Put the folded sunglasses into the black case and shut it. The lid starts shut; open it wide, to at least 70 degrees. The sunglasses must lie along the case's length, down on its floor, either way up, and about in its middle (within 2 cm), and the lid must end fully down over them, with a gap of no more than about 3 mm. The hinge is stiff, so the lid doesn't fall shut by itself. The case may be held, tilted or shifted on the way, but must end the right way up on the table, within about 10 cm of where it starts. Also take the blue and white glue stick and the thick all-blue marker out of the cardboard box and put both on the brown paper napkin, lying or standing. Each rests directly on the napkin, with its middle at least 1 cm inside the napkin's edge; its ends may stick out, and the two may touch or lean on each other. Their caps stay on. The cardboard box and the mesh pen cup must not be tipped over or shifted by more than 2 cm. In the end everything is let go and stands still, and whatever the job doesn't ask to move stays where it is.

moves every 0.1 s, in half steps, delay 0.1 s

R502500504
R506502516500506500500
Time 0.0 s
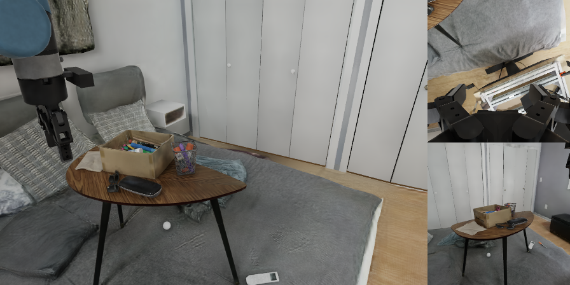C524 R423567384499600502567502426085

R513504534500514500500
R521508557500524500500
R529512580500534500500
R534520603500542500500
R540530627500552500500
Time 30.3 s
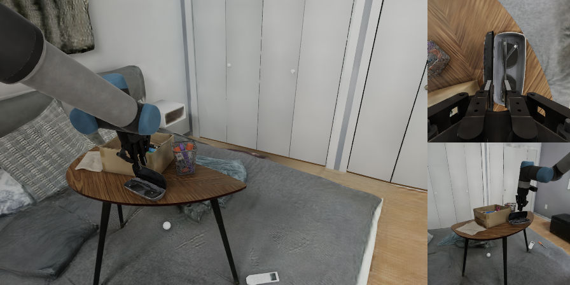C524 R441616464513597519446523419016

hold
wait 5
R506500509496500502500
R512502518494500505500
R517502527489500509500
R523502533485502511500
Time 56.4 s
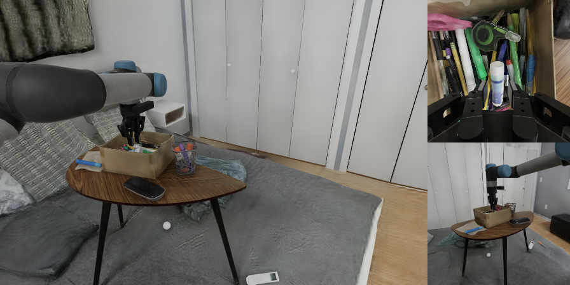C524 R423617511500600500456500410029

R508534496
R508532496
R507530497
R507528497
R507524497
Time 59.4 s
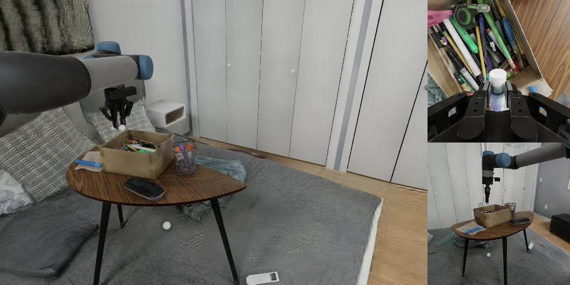C524 R408599514496599510428504431019

R468460507506510502490
R480470503504506501490
R486474502
R490476500
R492478501
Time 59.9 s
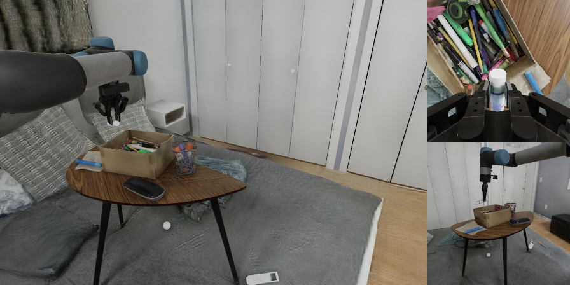C524 R404595515496599512424505436019

R494484501
R497492500
hold
hold
R503504500
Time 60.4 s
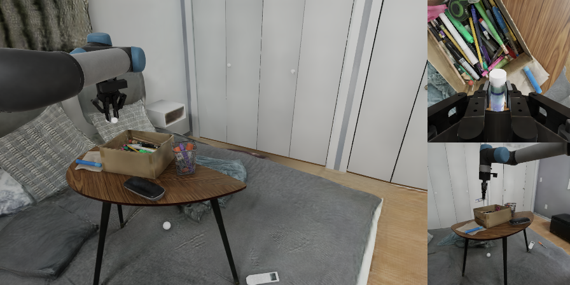C524 R403592515496599513423506436019

R503504500
R503504500
R503504500
R503504500
R503504500
R503504500
R503504500
R501504498
R500504500
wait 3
R492510501502502501490
R484518506502506501490
R475526507503510502490
R469528510503514502490
R463534510505516503490
R460536511505518503490
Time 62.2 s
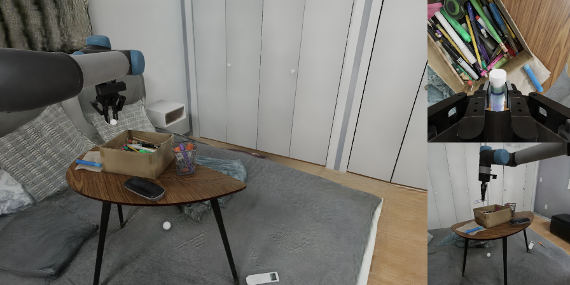C524 R402595515496599515421506439019

R460538511505518503490
R460538511505520503490
R461538509506520502490
R461540509506520502490
R463540508506520502490
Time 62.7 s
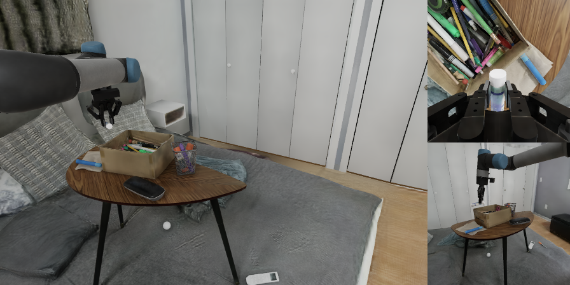C524 R396600517496598518415506447019

R464542509505520503490
R464542509505520503490
R464542509505520503490
R464542509505520503490
R465542507505520503490
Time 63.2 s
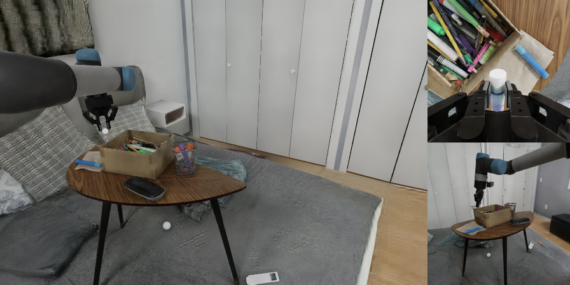C524 R392605519496598522410506457019

R465544507505520503490
R465544507506520502490
R467544506506520502490
R467544506506520502490
R468544507505520503490
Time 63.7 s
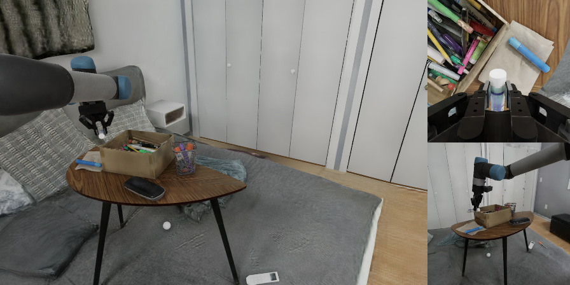C524 R387611520497597525406506467019

R468544507505520503490
R468544507505518503490
R468546507505518503490
R468546507506520502490
R469546505506520502490
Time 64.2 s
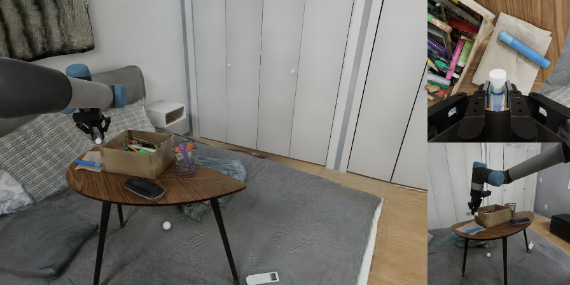C524 R383616521498596528403505477019

R469546505506520502490
R469546505505520503490
R469548505505520503490
R472548505505520503490
R472548505505520503490
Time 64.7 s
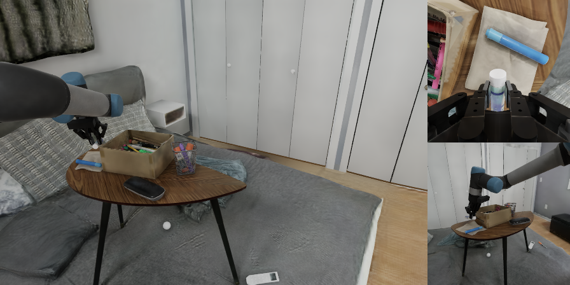C524 R379623522500595531401504488019

R472548505506520502490
R475548504506520502490
R475550504506520502490
R479550502505518503490
R483550500505516503490
